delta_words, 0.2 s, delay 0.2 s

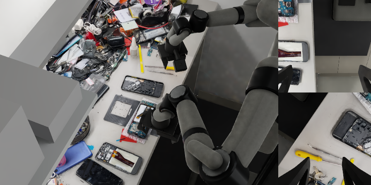R 124 1083 949, 0 100 -3, -97 -1 -25, 44. L 70 1055 613, 3 100 0, 93 -2 -38, 89. Camera 1217, 0 80 60, 100 0 0

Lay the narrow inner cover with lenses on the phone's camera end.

R left 64 down 20 near 1 cw 32 tipright 1 open 1
